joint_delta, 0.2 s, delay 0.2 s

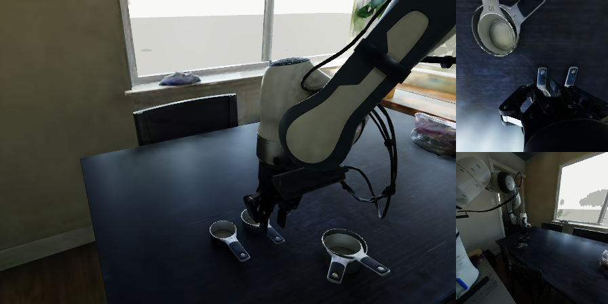R joints 4 47 12 -104 -18 150 28, 612 182 53, 2 1 -100, 0 100 1, 43. Camera 202 507 486, 79 -42 -45, -47 -88 0

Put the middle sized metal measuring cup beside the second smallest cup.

R438360536372547440456501
